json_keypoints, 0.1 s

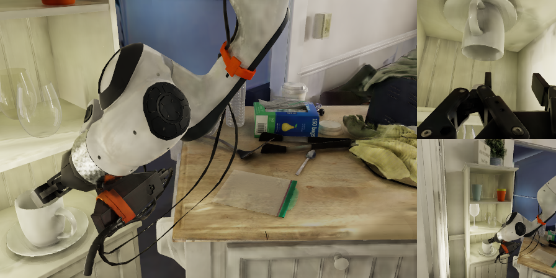R 695 193 125, 80 1 -60, -7 99 -8, 52. Camera 128 513 479, 53 -75 -40, -81 -58 0
{"arm": {"points": [598.5, 191.3, 196.8, 697.5, 157.1, 128.1, 692.1, 228.6, 122.4]}}

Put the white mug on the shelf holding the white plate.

{"arm": {"points": [598.6, 191.3, 196.9, 697.4, 156.9, 128.0, 692.2, 228.5, 122.5]}}
